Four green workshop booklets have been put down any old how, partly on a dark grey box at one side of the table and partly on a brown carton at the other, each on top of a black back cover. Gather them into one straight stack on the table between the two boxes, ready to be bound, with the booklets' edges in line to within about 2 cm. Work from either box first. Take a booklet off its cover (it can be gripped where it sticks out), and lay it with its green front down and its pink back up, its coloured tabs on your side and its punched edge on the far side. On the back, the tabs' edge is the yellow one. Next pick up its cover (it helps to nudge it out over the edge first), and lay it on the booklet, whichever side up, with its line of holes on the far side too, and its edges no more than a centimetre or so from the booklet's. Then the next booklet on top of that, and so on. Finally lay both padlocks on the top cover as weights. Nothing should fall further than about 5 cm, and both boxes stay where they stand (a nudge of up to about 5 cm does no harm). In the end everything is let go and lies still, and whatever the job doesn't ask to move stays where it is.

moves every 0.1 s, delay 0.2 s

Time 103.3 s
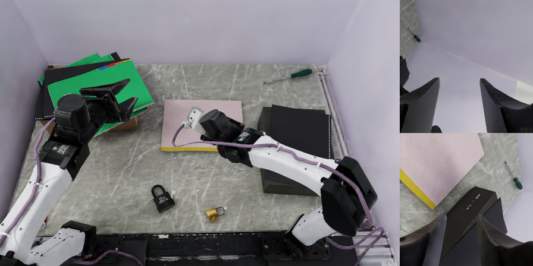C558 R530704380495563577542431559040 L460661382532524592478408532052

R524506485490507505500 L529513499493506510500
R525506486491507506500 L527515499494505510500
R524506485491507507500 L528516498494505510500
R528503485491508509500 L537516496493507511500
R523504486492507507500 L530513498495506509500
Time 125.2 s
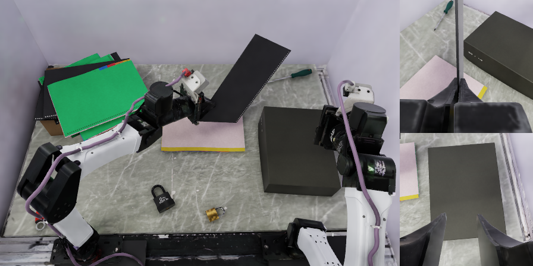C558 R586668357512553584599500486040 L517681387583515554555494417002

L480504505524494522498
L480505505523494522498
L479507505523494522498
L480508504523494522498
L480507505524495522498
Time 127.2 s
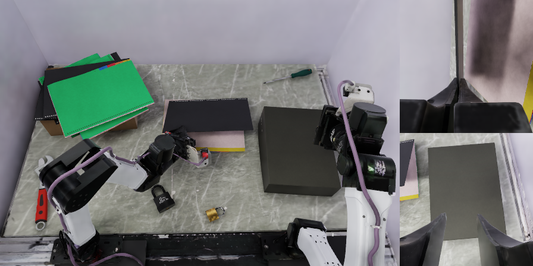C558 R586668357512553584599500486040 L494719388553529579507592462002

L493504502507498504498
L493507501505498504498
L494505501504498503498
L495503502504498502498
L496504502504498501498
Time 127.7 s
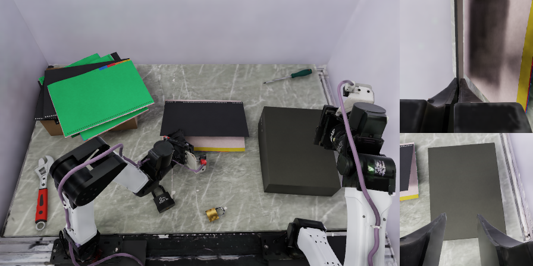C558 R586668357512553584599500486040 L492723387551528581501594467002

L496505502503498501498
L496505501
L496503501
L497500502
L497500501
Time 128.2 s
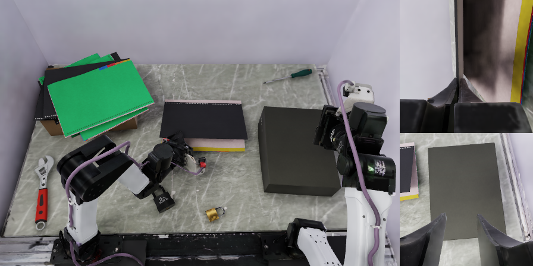C558 R586668357512553584599500486040 L492726387551527581499595469002

L496500501
L496499501
L496499501
L497500501
L497500501
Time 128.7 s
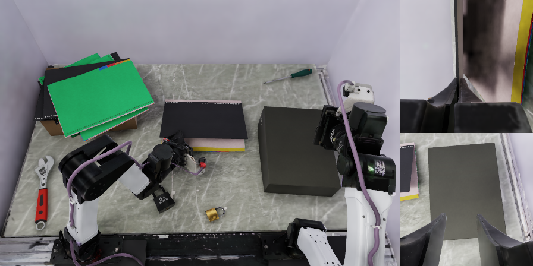C558 R586668357512553584599500486040 L492726388551526582500595469002

L498500501
hold
hold
hold
hold
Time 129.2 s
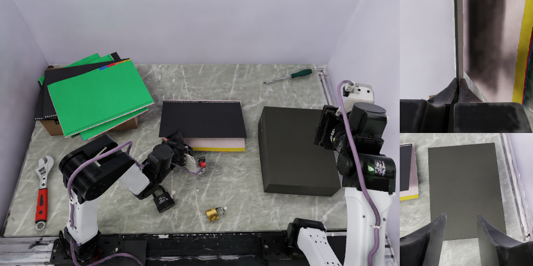C558 R586668357512553584599500486040 L491725388550526583500596470002

hold
R497501504501498499500 L500501499
R495501507502495498500 L501502499
R488501517504490496500 L501505498
R482503525506485493500 L501506498
R473506534507480491500 L501506498500500499529
R469507539508477489500 L501506498500500499529
R466505542510476489500 L501505498499501500525
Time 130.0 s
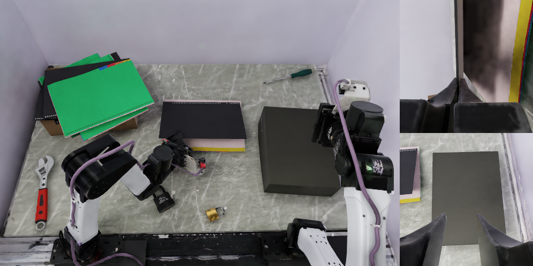C558 R585666360509550586600498490040 L491726388550526583500596470002

R465503543512475488500 L501503498
R474500532510481491500
R472498530511481491500 L503502499495501499500
R469497530512480490500 L503504499492502499500
R472500524510483492500 L503504499492502499500
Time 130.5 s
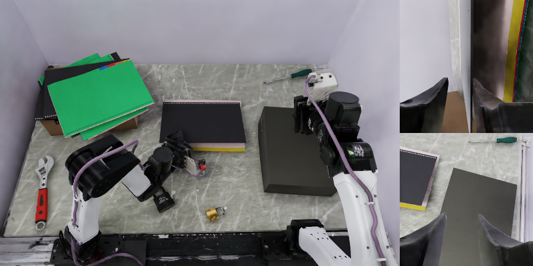C558 R573670374490543590597487518040 L491728387550526583499595470030

R468501526510482491500 L505503499489502498500
R467502527511481491500 L507500501486502497500
R471502523510483492500 L507496502487502497500
R467504523510482491500 L506496504485501496500
R464503524512481491500 L504499504483501497500
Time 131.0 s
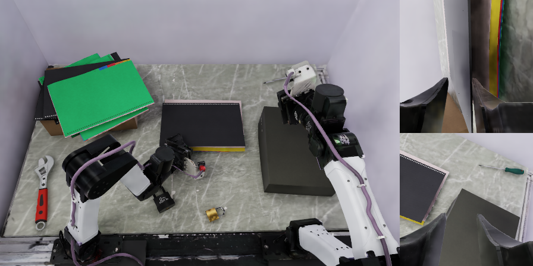C558 R563670384475536590590475535040 L491732386550535579497592461030

R468501520511483492500 L502502503484501498500
R465505521511482492500 L502502501483501498500
R463505521512481491500 L502503499482500498500
R467503517511484492500 L502501499484500497500
R463506518512482492500 L501498497485500497500
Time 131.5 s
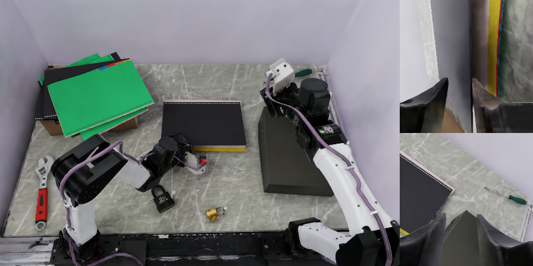C558 R553671392462530587580464548040 L492734386550547573497585447030

R462506518513481491500 L500498493486500497500
R468504514512484493500 L500496494489500497500
R463507515513482492500 L501494490492499497500
R461506515515481492500 L501493486494499497500
R466504512513484493500 L501493487495499498500
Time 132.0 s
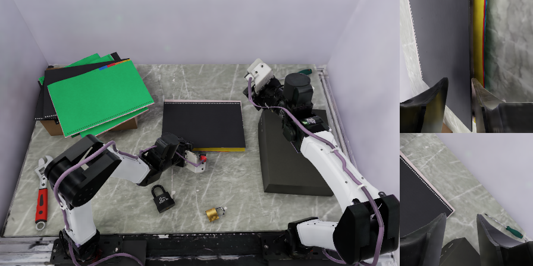C558 R542674399449526582567452557040 L491736384550556566497577436030

R462509513513483492500 L500489482496499498500
R460507512515482492500 L498487477497498499500
R466502510514484494500 L497489480497498500500
R462503511516483494500 L494480483497497499500
R460500512518482494500 L490474486496495499500
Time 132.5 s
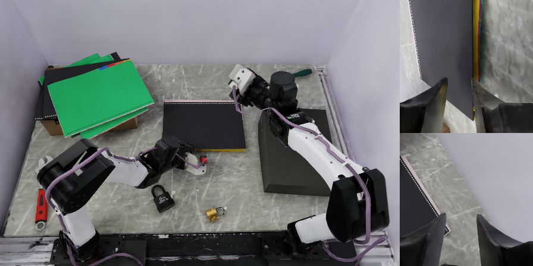C558 R530679405436521573550439562040 L493734379551557564499575434030

R465495509517484495500 L488478488495495499500
R462497509517483495500 L483472491495492497500
R462495508518483495500 L478471495493490496500
R464491508518484497500 L478475496493490496500
R462497507518484496500 L474469501493488493500
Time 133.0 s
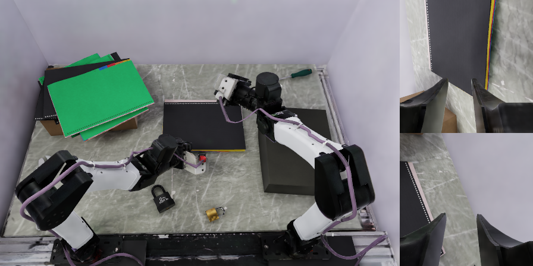C558 R520685409426519565536430562040 L491725376551554566503576435030

R462500506518484496500 L470465507493485491500
R463499506518484497500 L469465509493484491500
R461501506519483497505 L468462510493483489500
R460503505519483497505 L467463509493482488500
R463502503518484497500 L469468508493484489500
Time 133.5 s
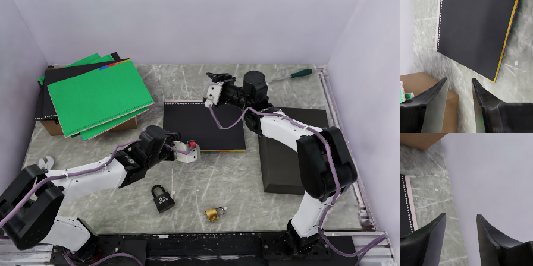C558 R508688414416514553521418554040 L482713377546554571519572433030

R461505502519484498500 L468467508493483488500
R460507501520483498500 L467466508493483487500
R463505500518484498500 L470469506494484488500
R462509499519484498500 L469466507494484487500
R461510498519484499500 L469465506494484486500
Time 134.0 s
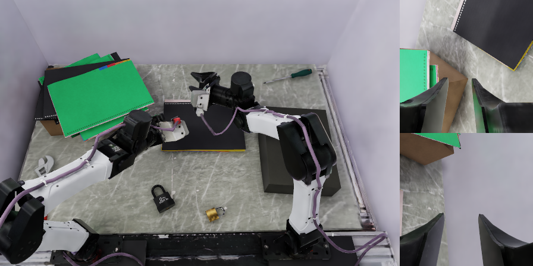C558 R496694418409509540509409541044 L471702382537552577541565437030

R464508498518485499500 L471468505495485487500
R462514496518484499500 L469466505495485486500
R462517494519484499500 L469467503495485485500
R465512495518485500500 L472470503495486487500
R466515493517486500500 L471467502496485486500
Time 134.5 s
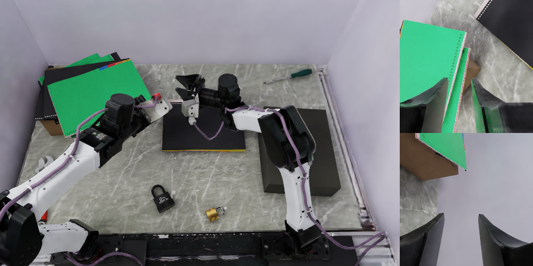C558 R484701420403505526502403525044 L460692387527550582561557445030

R467516491516486500500 L471467501496485485500
R472511492514488501500 L473470500497487486500
R476510491511490501500 L469469500497485485500
R481509491509492500500 L469470499497485484500
R485505492507493500500 L473472498497487485500
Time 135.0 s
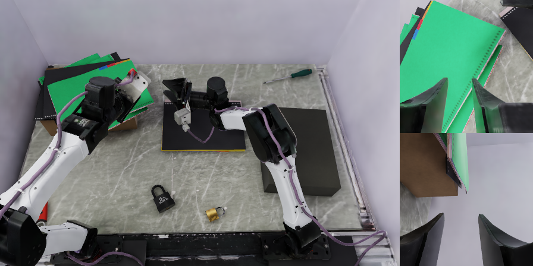C558 R473708420401501512500400508044 L448682391517548586578547459030

R489502493505495500500 L471471499498486484500
R491502493503496500500 L470473499497485484500
R493503494 L475479498497488486500
R493503494 L471478499497486485500
R493504495 L470480498497485483500
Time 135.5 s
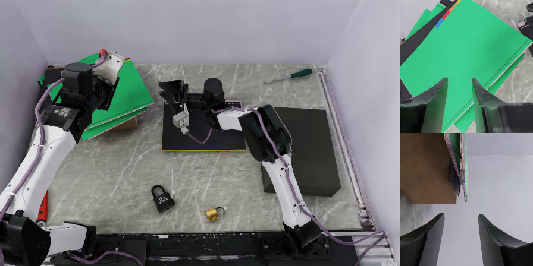C558 R471709420400500507500400501044 L436672393507545589591534476030

R493504495 L475484498496488485500
R494504495 L473482498498487485500
R496503496 L477484497498488485500
R498501498 L476485497498488485500
R500501500 L478485498499489486500
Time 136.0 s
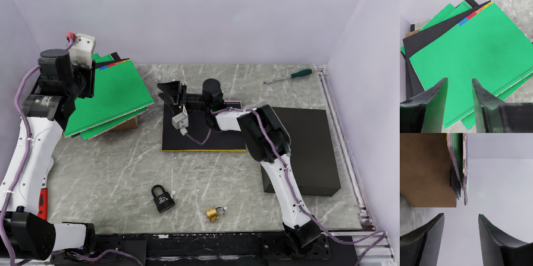C558 R469709418400500505500400500044 L425665395497544590598521493030

L483488497499491488500
R501501501 L487490496499493490500
L489491496499494491500
L490492496499495492500
L493492496499497493500
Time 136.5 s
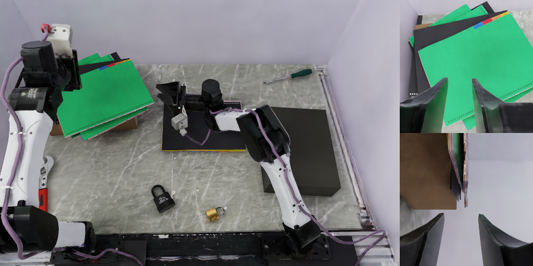C558 R469709418400500505500400500044 L416661397490544589599510507030

L493493496500497493500
L494492496500497493500
L492492496500496493500
L494491497500497494500
L496493496500498495500
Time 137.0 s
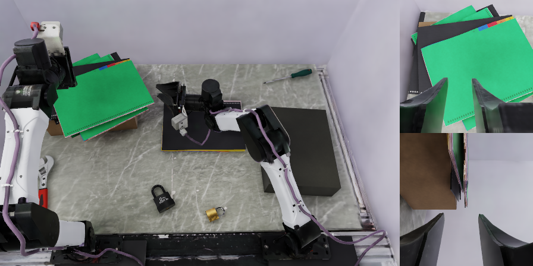C558 R469709418400500505500400500044 L413660397488544589599505511030

L499494495499500496500
L500495495499500497500
L500495495499500497500
L500494495
L500495496
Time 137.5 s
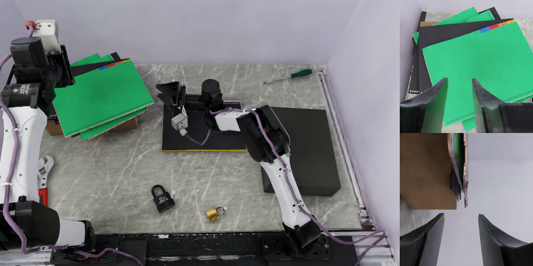C558 R469709418400500505500400500044 L412659397487544589599502514030

L500497497
L501501498
L501502499
hold
hold
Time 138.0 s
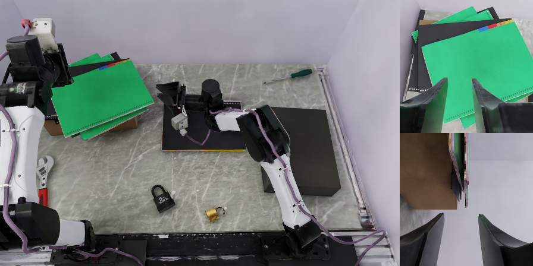C558 R469709418400500505500400500044 L412658396488545588599500514030

hold
R497500501
R493499501
R485498501
R476497500
R467498498
R462499497
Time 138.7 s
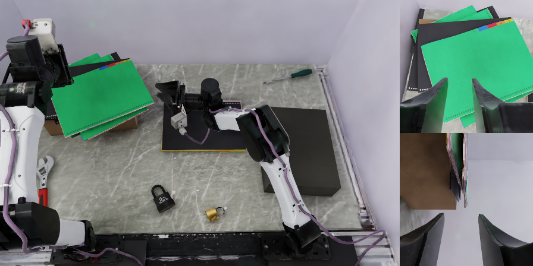C558 R468709419400500504500400500044 L412658396488545588599500514030

R466500499498502499500
R472501502498504499500
R483502505498505499460
R491502507499505500460
R496503506499504500468
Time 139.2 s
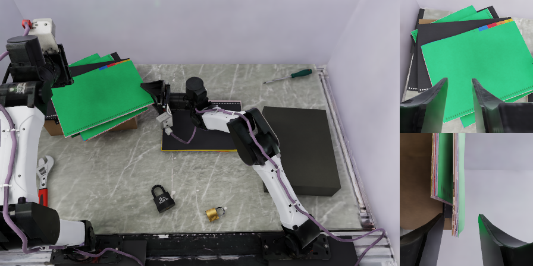C558 R455707417400500502500400500038 L412658396488545588599500514030

R497504504499503500492
R497503504499503500492
R498503504499503500492
R498502503499503499492
R498501503499503499492
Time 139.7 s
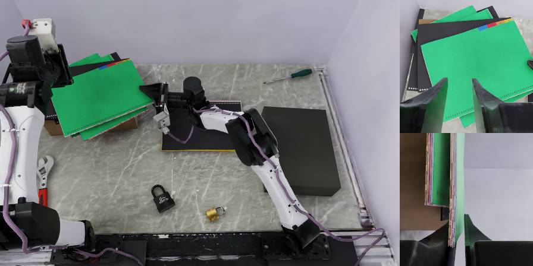C558 R454707418400500503500400499009 L412658396488545588599500514030

R499495502
R499489501
R500478499499501499492
R501466498
R501457497
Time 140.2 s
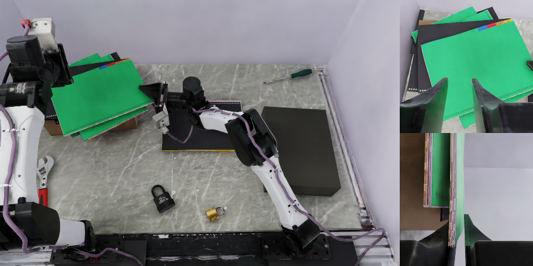C558 R454707418400500504500400499009 L412658396488545589599500514030

R502449496499500500492
R502449496
R502448495502500502492
R502451495504499503492
R502453496505499504492
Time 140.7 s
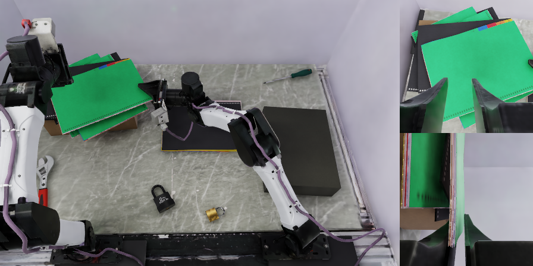C558 R454704418400504505496400505009 L412658396488545589599500514030

R502455496506499505492
R502456496506499505492
R502456495506499505492
R502456495506499505492
R502457495506499505492
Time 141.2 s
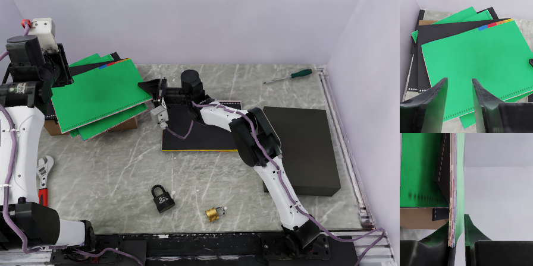C558 R454703418400505505495400506009 L412658396488545589599500514030

R502460496506499505492
R501468497506499505492
R500480498505499504492
R499494499503500502492
R499502500
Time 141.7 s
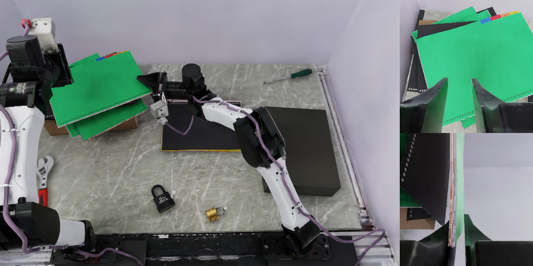C558 R454694418400503505497400504009 L412658396488545589599500514030

R499504500
R499505500
R499506500
R499506500
R499507500
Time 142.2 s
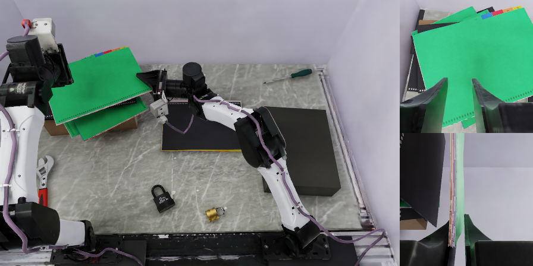C558 R454691417400500505500400501009 L412658396488545589599500514030

R499507500
R499507500
R499507500
R499507500
R499507500
R499507500
R499506500
R499506500
R506504499497500499492
R514501499495500498492
R527497496490500497492
R541489494485500497492
R542476492486500498492
R548460492486501500492
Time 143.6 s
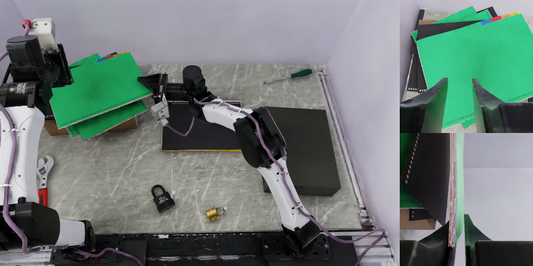C558 R456696416400504504496400506009 L412658396488545589599500514030

R549455489486501500492
R549465482482500499492
R549475477478500498492
R548483475475500497492
R543489475476500497492
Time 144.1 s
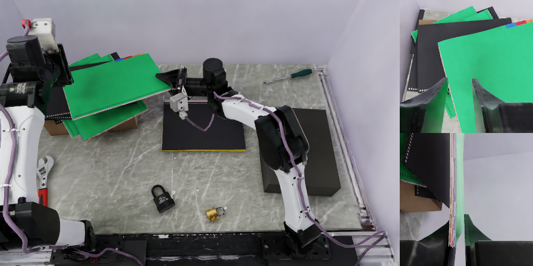C558 R472687414400506507496402521009 L412658396488545589599500514030

R543489474474500497492
R544490472472500497492
R536493475475500497492
R535493473473500498492 L503499497501501502500
R535494470471500498492 L507498494501503504500
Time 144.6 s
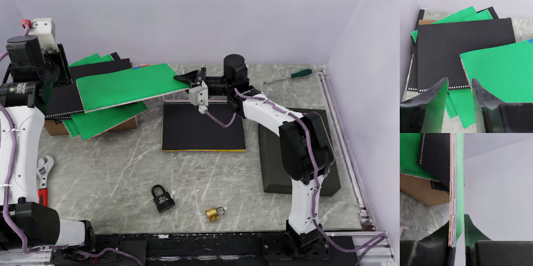C558 R486681407401510507494410543009 L412658396488545589599500514030

R537497467466501497492 L514496488503506509500
R536495465464501498492 L520489482507509514500
R533493467463501498492 L524486476510511519500
R531495468462502498492 L524483474513512522500
R527498469461502498492 L523485475514512524506
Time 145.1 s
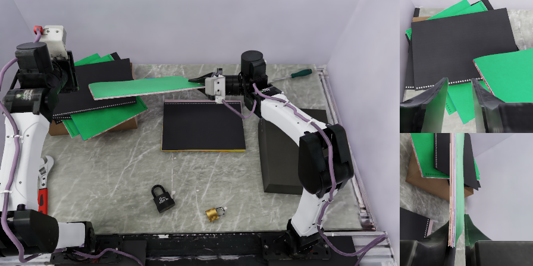C558 R496677401401513508495423563009 L416661394491546588600504508030

R524498470461502498492 L521489477515512524506
R521493472462502499492 L520494478515512524507
R519487473463503499492 L519496478516511524500
R517481475464503500492 L518496479517511523500
R516479475465503500492 L518496479518511523500
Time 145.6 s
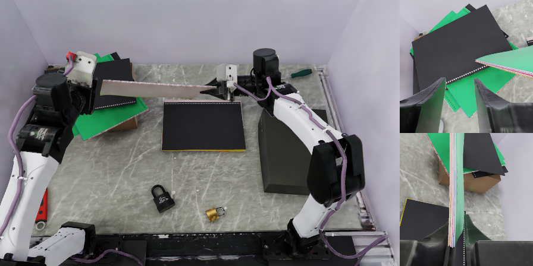C558 R505676394402518508499451587009 L428661382500533594595528491036

R515479476465504501492 L517497480519511522505
R514481476464504500492 L517499480519511522505
R512483477464505500492 L517502480520511521506
R511483478464505500492 L517503480520511520500
R510486480463506500492 L517505480520510520500
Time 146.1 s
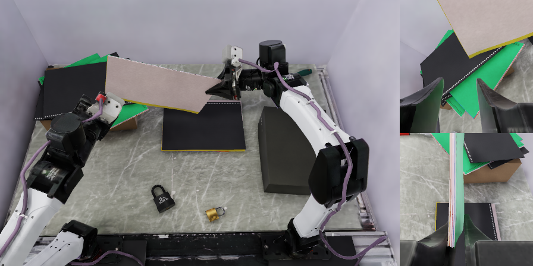C558 R509671391403523509506487599009 L439667371514516598580557479042

R510491483462507499492 L518505480521510520500
R509494485462507499492 L518506481521510519500
R507498488461508498492 L517508481522510519500
R506502490461508497492 L517511481521509518506
R506504491460509497492 L517511480522509517506
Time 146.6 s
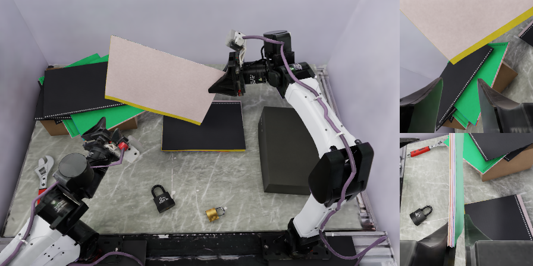C558 R511664386404525508513518597009 L448674362531500595559578480044

R505503491461509497492 L515507482520507514506
R504502491461510498492 L511504485518505512500
R503501491462510498492 L505496491514502507500
R503501491462510498492 L500493495511500504500
R502501492462509498492 L497491499507498501500
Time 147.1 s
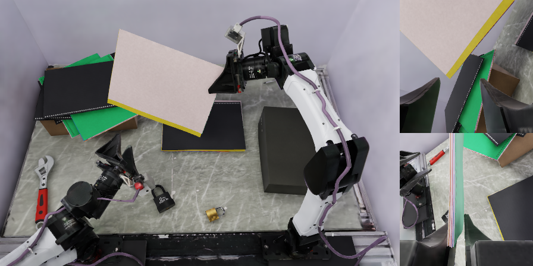C558 R511663386405532508524551583009 L456683354546490588540591490051

R501501492462509498492 L497492500504498500500
R500501491462509499492 L498493500
R500502489462510499492 L498495500
R498500488462509499492 L499496500
R497499488463509500492 L499496501
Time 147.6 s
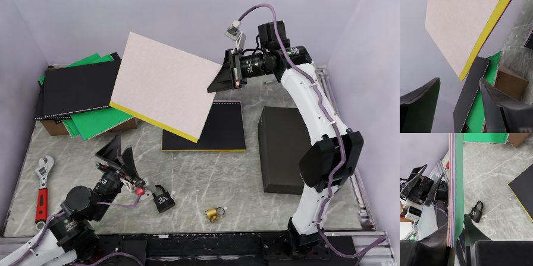C558 R510664386407537508534574557009 L456682354546485587538592496051

R495498487463508501492 L499497501
R494499484463508501492 L500498501
R493499483464507501492
R493500483465506501492
R495502484470504501492
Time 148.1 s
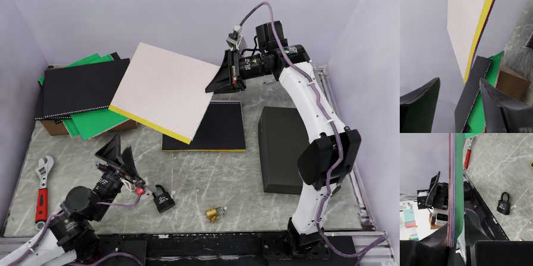C558 R509663384408539506539588526009 L456681354545484588538592497051

R498503486475503501492 L500498500
R499505488480501501492 L501497502
R500505488484500501492 L502497504
R501504489487499501492 L505496508
R501504489489498501492 L506493511
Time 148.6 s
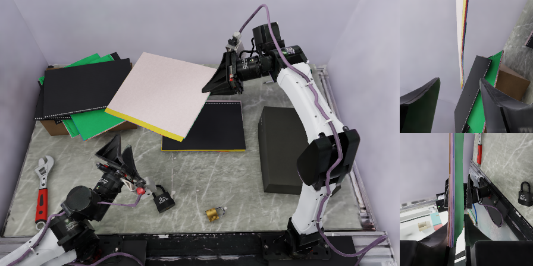C558 R507662383408539504540592505009 L456682354545485588538593496051

R501504489490498501492 L507490514
R501503490491498502492 L508485516503502497500
R500502491493498502492 L509480517505502496500
R500498493496498502492 L510478517505503495500
R500495495499498503492 L513477517505503495500
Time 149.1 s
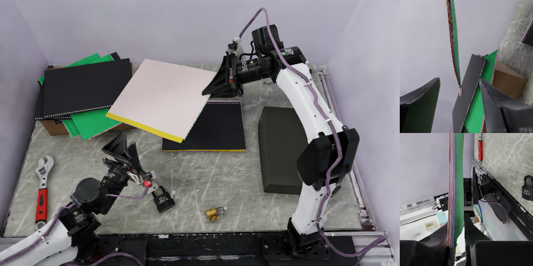C558 R507664381409540502540591497009 L458685359544490589534594494051

R500494497 L512477516505503494500
R500495499 L509478512505502494500
R500497500 L507480510505502494500
R500498501 L506482509505502495500
R501498501 L505481509505502495500
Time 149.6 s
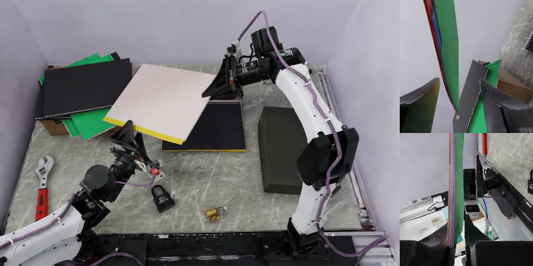C558 R507663379408538499538592495009 L462684366545490589533594493051

R500499501 L504483509504502495500
R500499501 L503484506503502496500
R500499501 L503485506503502496500
R501499501 L504486506503502496500
L504489507502502496500
